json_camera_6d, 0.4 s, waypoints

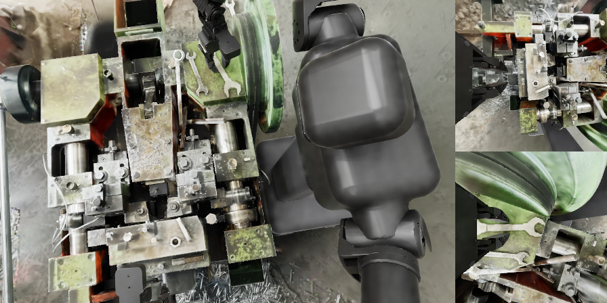R -27 -284 996, 10 41 91, -88 46 -12, 30. L -169 337 712, -1 3 100, 100 -7 1, 26. Camera 913, 0 -24 -97
{"right": {"position": [-0.027, -0.284, 0.996], "rotation": [0.469, 0.786, -0.403, -0.878, 0.464, -0.117], "gripper": 0.030}, "left": {"position": [-0.169, 0.337, 0.712], "rotation": [-0.071, -0.997, 0.033, 0.997, -0.071, 0.014], "gripper": 0.026}}

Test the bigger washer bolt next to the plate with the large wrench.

{"right": {"position": [-0.027, -0.287, 0.983], "rotation": [0.468, 0.787, -0.402, -0.879, 0.463, -0.116], "gripper": 0.031}, "left": {"position": [-0.169, 0.337, 0.712], "rotation": [-0.073, -0.997, 0.033, 0.997, -0.073, 0.015], "gripper": 0.026}}
